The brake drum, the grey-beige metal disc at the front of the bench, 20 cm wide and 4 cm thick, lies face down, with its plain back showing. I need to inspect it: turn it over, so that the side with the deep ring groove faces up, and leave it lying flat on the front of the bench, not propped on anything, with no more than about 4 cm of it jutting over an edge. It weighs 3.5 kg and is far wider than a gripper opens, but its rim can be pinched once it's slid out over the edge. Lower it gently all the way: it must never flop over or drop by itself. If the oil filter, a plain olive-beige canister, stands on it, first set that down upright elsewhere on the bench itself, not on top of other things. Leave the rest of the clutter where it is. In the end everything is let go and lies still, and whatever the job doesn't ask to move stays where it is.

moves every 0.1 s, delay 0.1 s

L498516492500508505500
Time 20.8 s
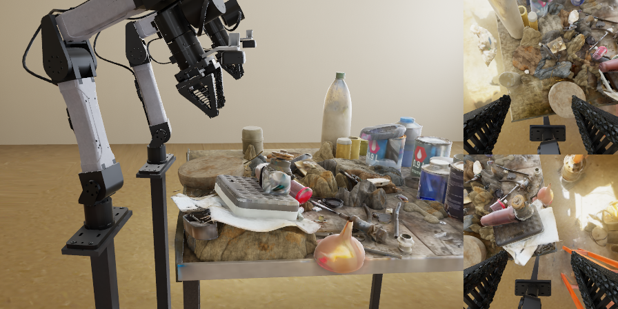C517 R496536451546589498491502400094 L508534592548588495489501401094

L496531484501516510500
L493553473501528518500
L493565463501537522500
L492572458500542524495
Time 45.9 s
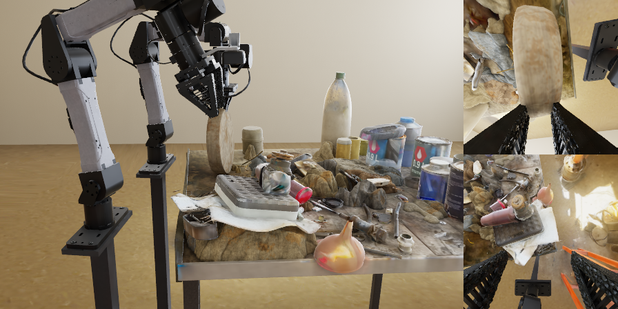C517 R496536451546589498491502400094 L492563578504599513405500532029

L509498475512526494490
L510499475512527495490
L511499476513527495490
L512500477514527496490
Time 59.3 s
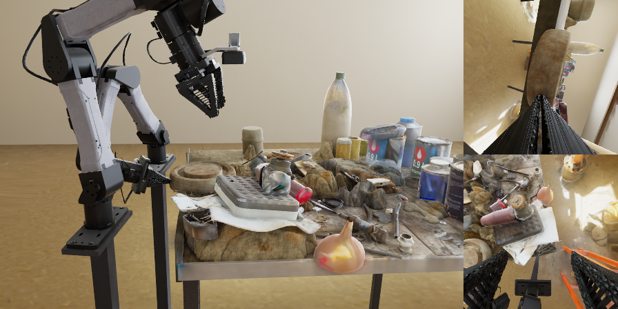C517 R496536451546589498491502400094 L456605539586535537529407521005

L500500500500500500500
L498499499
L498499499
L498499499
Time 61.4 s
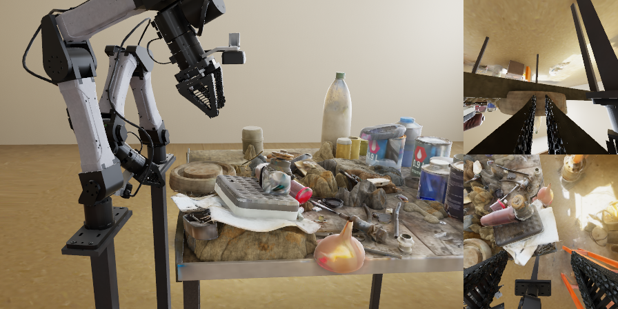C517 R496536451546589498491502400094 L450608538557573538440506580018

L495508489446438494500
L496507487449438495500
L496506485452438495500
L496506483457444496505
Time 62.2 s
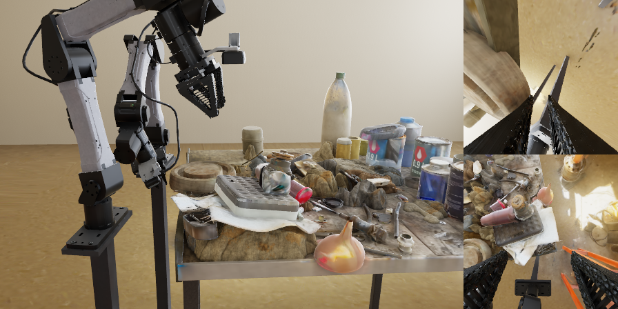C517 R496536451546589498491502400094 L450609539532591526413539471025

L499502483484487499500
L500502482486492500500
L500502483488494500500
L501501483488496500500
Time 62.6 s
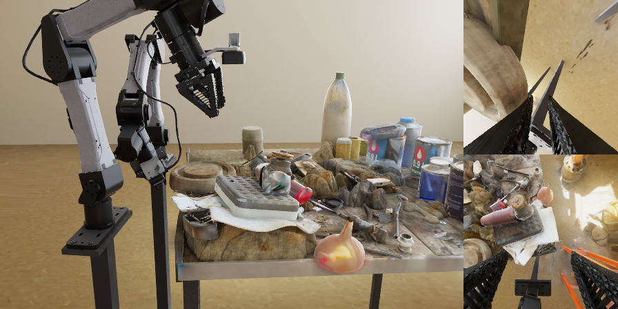C517 R496536451546589498491502400094 L450609539530592525416538462025

L501501483489496499500
L501501485490497499500
L501501488492498499500
L501501492495499500500
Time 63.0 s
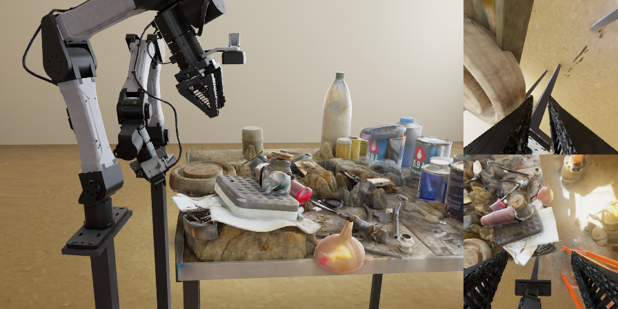C517 R496536451546589498491502400094 L450609537530593520417536457025

L501500495
L501500497
hold
hold
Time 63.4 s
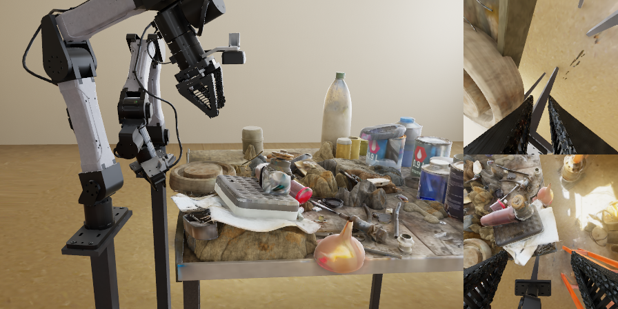C517 R496536451546589498491502400094 L450609535529594517418534455025

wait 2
L503499502
L507499504
L511499509502501499500
L514499512503502498500
L519497520507503494500
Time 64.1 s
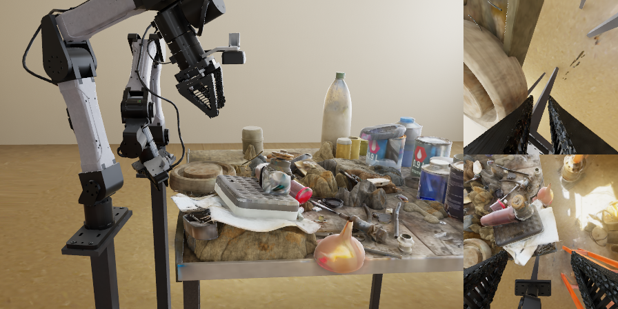C517 R496536451546589498491502400094 L452609536529594517419534453025

L524494525510504491500
L529489532514505486500
L536485542520505482500
L545479552524505477500
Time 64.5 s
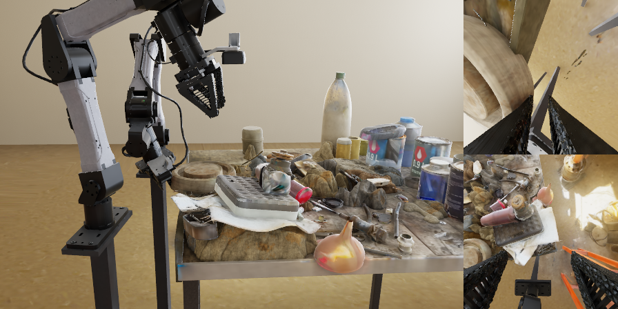C517 R496536451546589498491502400094 L453609538529594517418534454025

L554473561529505473500
L558472564530504471500
L562471567531504470500
L564471567531504469500
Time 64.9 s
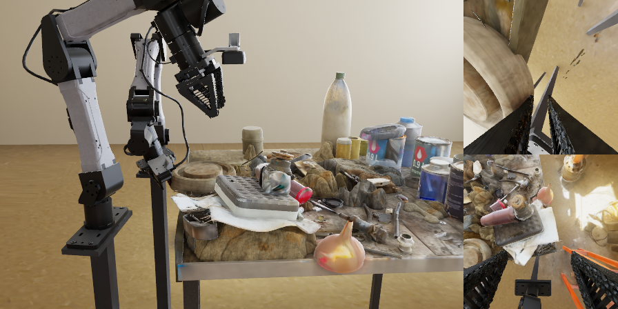C517 R496536451546589498491502400094 L454609538527595516416531455024

L566471568531504468500
L563471568532504467500
L562472568533504466500
L560472567534503466500
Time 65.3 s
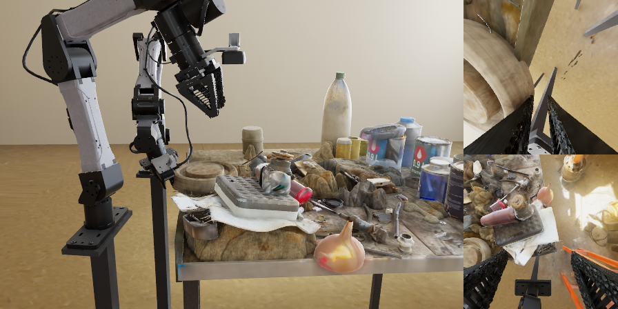C517 R496536451546589498491502400094 L455609538525596513416528455024

L559472567534503466500
L559472567534503466500
L559472567534503466500
L559472567534503466500
L559472567533503466500
L562472570534503466500
L564471573534503466500
L566471574533503466500
L567470575534503465500
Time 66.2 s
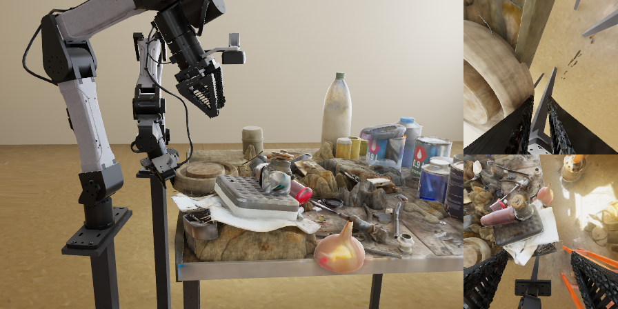C517 R496536451546589498491502400094 L456608539525596512415527455024

L564471574534503465500
L560472574536502465500
L558472573536502466500
L500500500500500500500
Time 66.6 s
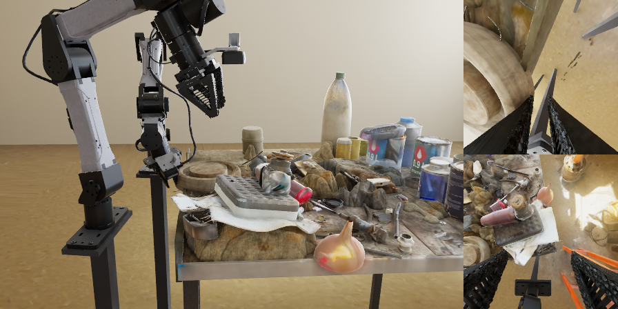C517 R496536451546589498491502400094 L458608539525596511415527455025

L500500500500500500500
L501499501
L502499502
L496495498
L491491495
L490470495
L492451496
L503437504501499502523
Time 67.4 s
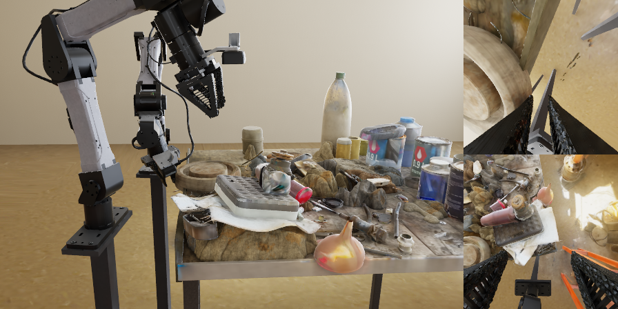C517 R496536451546589498491502400094 L456603536525596508416526453025

L511433516502499505523
L519438528505500508540
L524443534506502511532
L518455530507505512533
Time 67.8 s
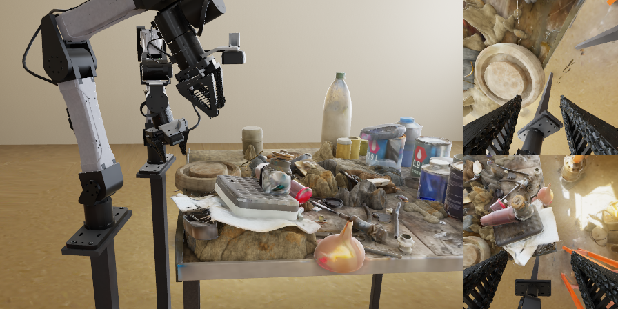C517 R496536451546589498491502400094 L464582538523597504419521446077

L510465525506507512518
L499481517506508509509
L493490512505508507500
L491496507504507505500
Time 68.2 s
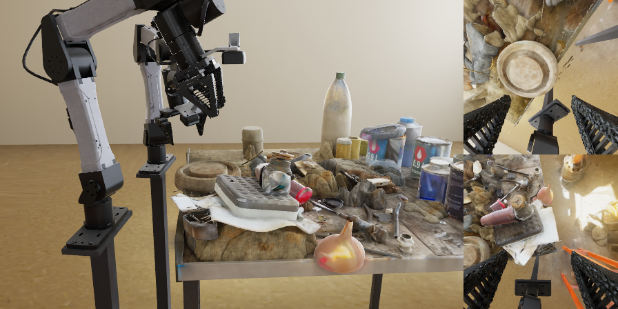C517 R496536451546589498491502400094 L469574543517598507416518448093

L493496504502505504500
L495496502501504503500
L495496502501503503500
L496496501501502502500
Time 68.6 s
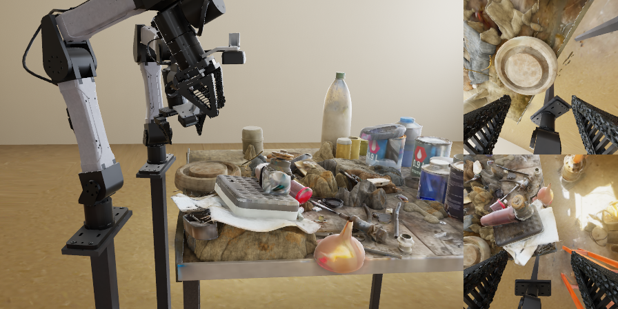C517 R496536451546589498491502400094 L468574544515599508415517450093

L498496500
L499498500
hold
hold
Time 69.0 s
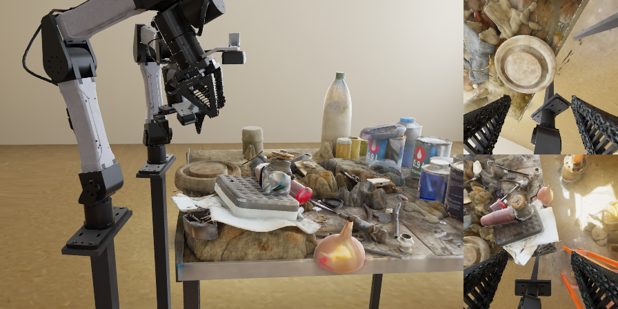C517 R496536451546589498491502400094 L467573544514599508414516452093

hold
hold
hold
hold
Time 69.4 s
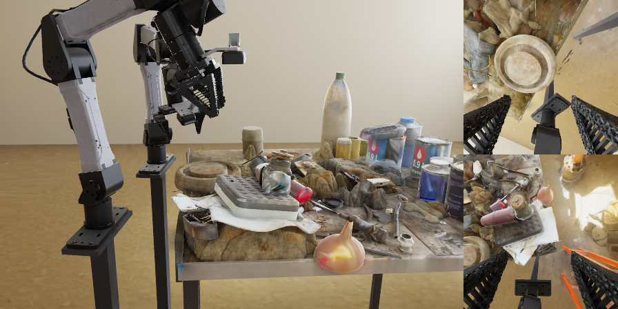C517 R496536451546589498491502400094 L467573544514599508414516452094

hold
hold
hold
hold
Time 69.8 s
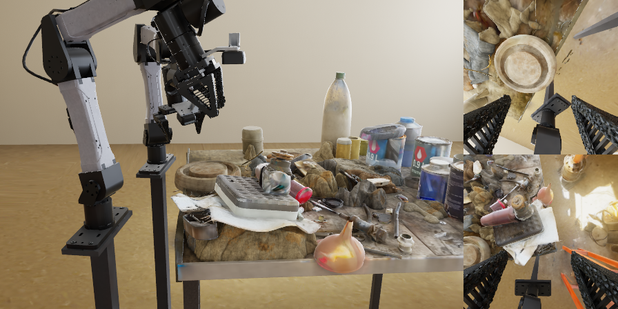C517 R496536451546589498491502400094 L467573544514599508414516452094

hold
hold
hold
hold
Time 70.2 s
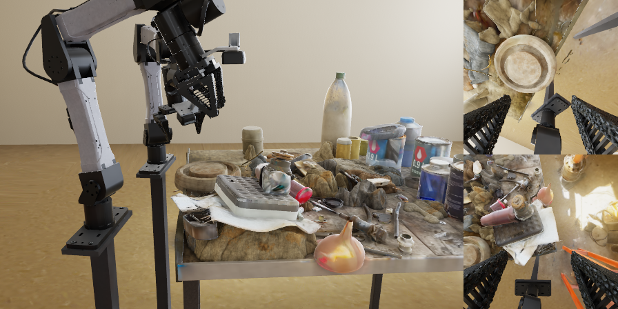C517 R496536451546589498491502400094 L467573544514599508414516452094

done
